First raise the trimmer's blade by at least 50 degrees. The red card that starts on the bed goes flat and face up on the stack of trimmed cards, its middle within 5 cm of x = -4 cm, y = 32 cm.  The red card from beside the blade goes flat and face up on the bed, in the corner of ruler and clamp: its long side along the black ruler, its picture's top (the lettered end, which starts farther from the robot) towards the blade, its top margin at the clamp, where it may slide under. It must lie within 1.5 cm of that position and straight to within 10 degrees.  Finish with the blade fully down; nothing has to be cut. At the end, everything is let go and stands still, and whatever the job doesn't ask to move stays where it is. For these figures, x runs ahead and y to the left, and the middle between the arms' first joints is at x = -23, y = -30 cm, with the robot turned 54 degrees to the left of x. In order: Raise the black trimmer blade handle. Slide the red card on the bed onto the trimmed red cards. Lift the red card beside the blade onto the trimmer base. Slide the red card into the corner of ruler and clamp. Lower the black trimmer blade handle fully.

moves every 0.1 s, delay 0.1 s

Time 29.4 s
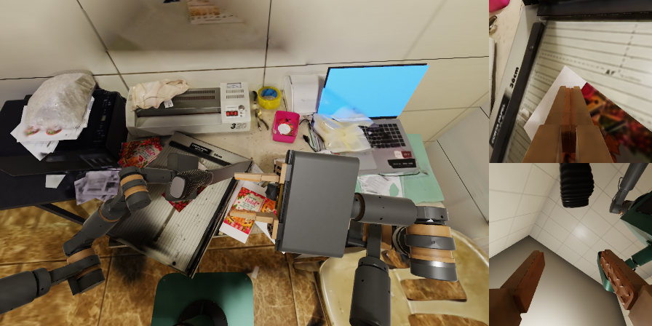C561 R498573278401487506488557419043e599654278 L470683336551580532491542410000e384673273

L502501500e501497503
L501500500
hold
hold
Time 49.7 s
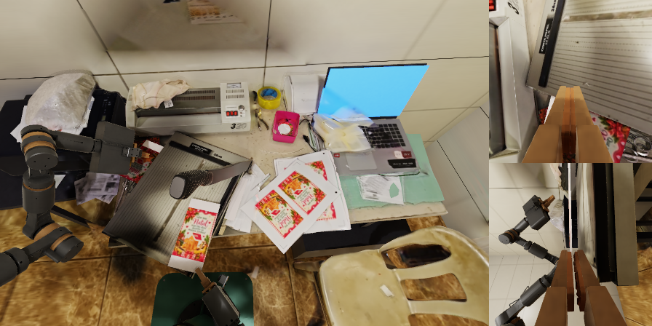C561 R467679261436500577500600500001e556664142 L421662347551580531488542410000e360666285

R490501496
R487501495500498500499
R487501495500497500499
R487501496500497500499
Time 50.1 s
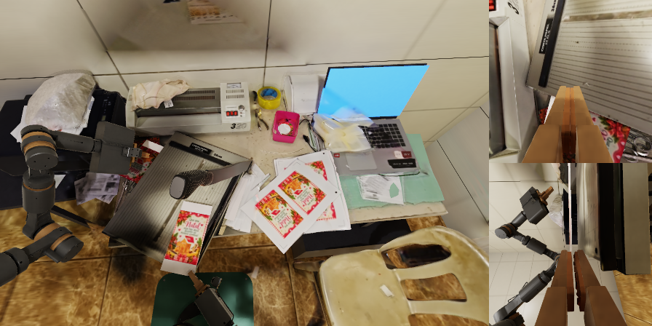C561 R462679259433500575500600499001e554665143 L421662347551580531488542410000e360666285

R487501496500497500499
R487500496
R487500495500498500499
R491501496
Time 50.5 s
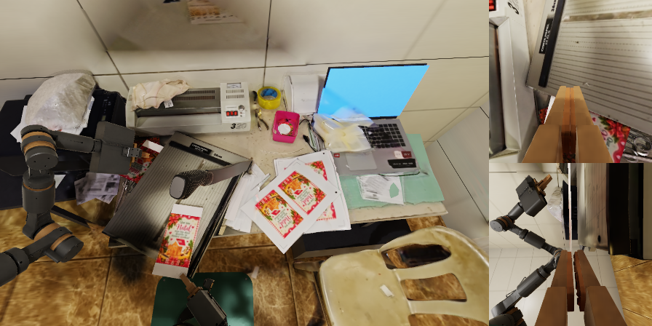C561 R456679257431501572500600499001e553666144 L421662347551580531488542410000e360666285

R493505499501498500499
R492510499
R492511499
R491511499500499500499
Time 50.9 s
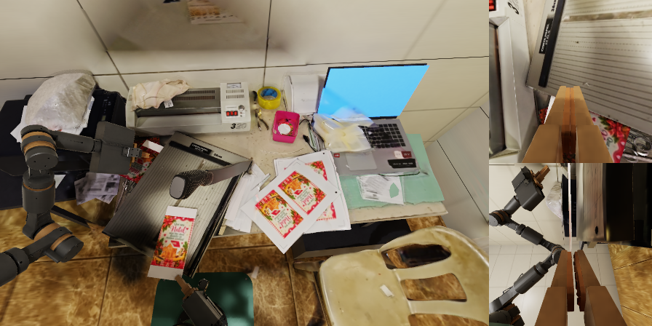C561 R453683256429500571501600500001e552669146 L421662347551580531488542410000e360666285

R491511499
R492511499500498500499
R493508500
R497502501500500500524
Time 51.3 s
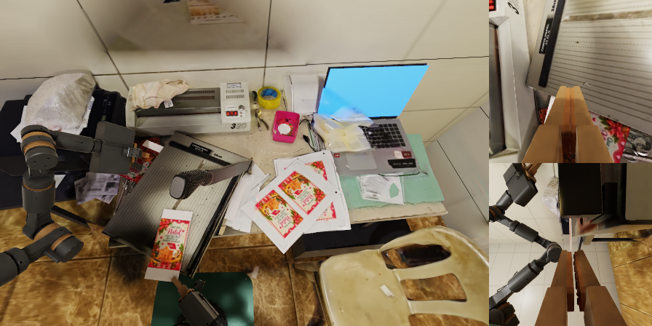C561 R450687256428500569501600501001e552671148 L421662347551580531488542410000e360666285

R499500500500500500524
R500500500500500500516
R500500500500500500505
hold
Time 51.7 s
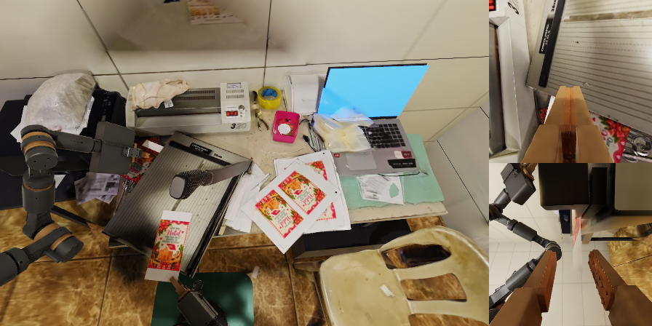C561 R449687256428500569501600500025e552672149 L421662347551580531488542410000e360666285

hold
hold
R504500495500500500511
R509500491500500500511
R510501490
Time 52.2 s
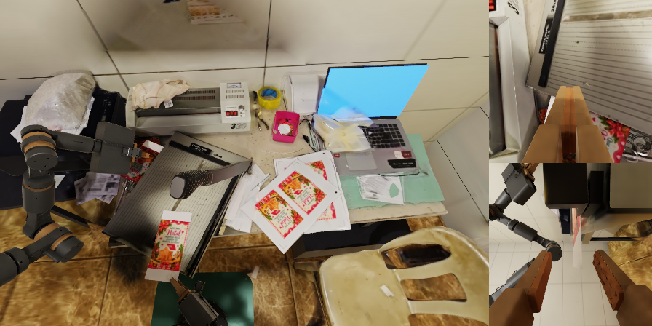C561 R451687254428500569501600500036e554671148 L421662347551580531488542410000e360666285

R509501490
R509501490
R507500493
R512492496500492500511
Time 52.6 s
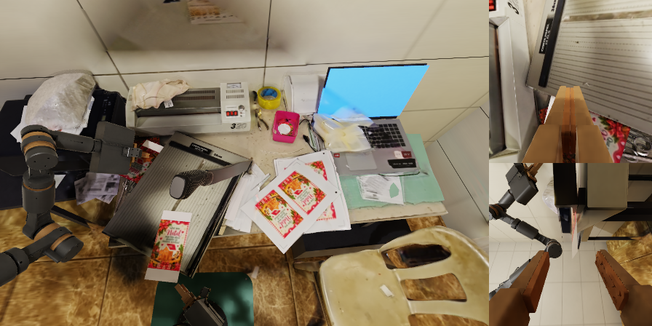C561 R455687251428500569501600501036e563670149 L421662347551580531488542410000e360666285

R520484498500484500511
R524481500501483500515
R523482499501483500512
R523481499500482499513
